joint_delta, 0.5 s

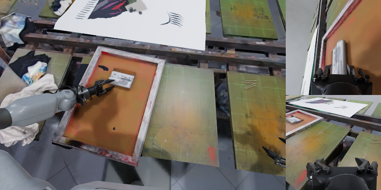R joints 55 -42 -66 96 37 -27 -80, 294 -565 197, 70 40 -59, 50 -87 0, 89. L joints 139 33 -66 -92 -10 -14 -17, 590 190 45, 63 -66 -42, -50 8 -86, 47. Camera 136 -36 896, 42 4 -91, 10 -100 0

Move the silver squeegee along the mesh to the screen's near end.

L547561472533472522483499
